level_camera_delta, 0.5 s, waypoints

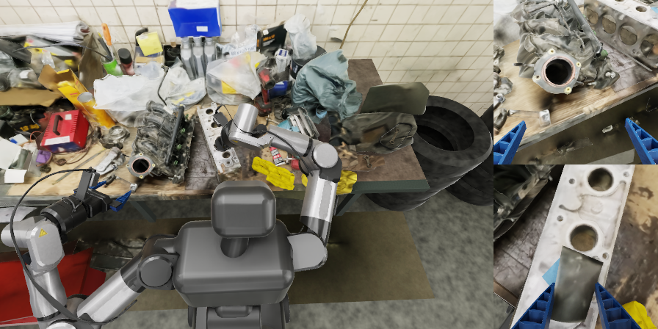R -85 865 616, -29 88 37, 79 0 61, 40. L -454 804 390, 30 57 77, 93 0 -36, 101. Camera 1044, 0 85 52, 100 0 0

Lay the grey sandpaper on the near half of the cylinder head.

R497520492500499499460
